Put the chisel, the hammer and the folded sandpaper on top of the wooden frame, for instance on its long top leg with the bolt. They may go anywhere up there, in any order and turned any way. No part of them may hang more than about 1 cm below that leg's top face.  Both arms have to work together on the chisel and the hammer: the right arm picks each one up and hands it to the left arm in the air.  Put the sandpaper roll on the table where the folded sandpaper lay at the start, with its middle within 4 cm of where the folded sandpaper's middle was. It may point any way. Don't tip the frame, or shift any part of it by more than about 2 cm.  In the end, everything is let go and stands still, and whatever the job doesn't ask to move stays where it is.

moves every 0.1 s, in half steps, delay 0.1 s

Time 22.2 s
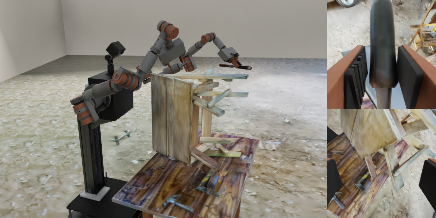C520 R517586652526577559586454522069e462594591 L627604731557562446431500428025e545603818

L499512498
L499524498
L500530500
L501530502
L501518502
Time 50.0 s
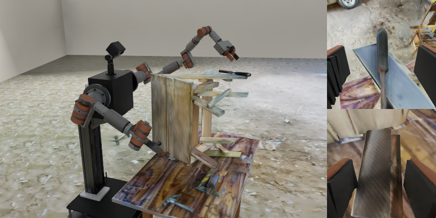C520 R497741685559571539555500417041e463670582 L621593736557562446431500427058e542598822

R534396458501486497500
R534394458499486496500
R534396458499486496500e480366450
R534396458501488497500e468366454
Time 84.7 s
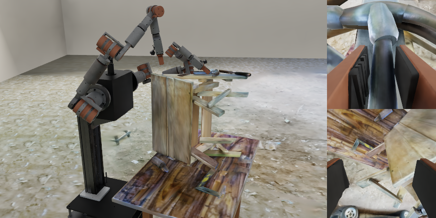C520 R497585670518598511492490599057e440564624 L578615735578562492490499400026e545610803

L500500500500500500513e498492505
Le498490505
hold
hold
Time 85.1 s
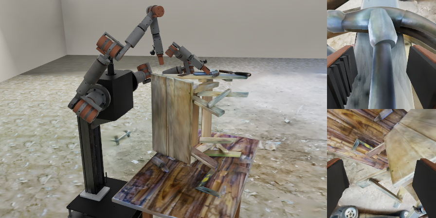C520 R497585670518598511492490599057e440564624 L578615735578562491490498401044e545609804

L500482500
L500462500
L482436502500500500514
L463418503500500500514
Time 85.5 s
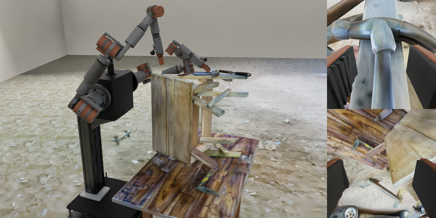C520 R497585670518598511492490599057e440564624 L577610736578562491490498400049e544606803

L456422503
L458436502e468438499
L477466502e479460506
L494488502
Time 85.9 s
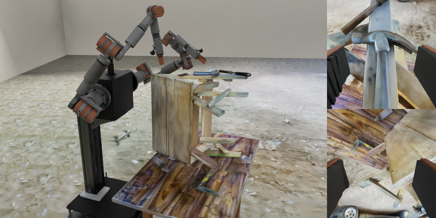C520 R497585670518598511492490599057e440564624 L569596736578562491490498401058e538595801

hold
hold
hold
hold
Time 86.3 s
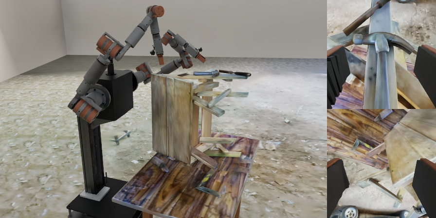C520 R497585670518598511492490599057e440564624 L569595736578562491490498401058e537593801

hold
hold
hold
hold
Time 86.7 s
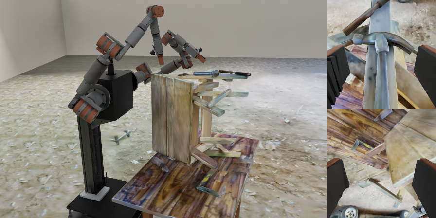C520 R497585670518598511492490599057e440564624 L569595736578562491490498401058e537593801

hold
hold
hold
hold
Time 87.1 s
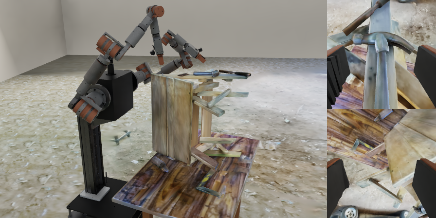C520 R497585670518598511492490599057e440564624 L569595736578562491490498401058e537593801

done
